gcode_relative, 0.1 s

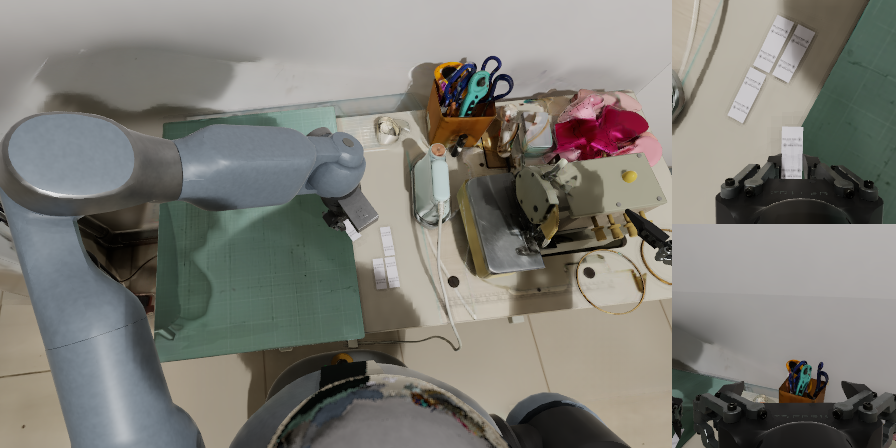R 292 -453 383, 89 37 -26, 37 -93 -2, 103. L 415 -50 47, 1 -11 -99, -45 89 -10, 23. Camera 113 15 893, 34 -4 -94, -12 -99 0

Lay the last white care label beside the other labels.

T2 G91 G1 X-7.1 Y-15.4 Z-3.4 A-0.6 B-0.6 C-7.4 S21.5
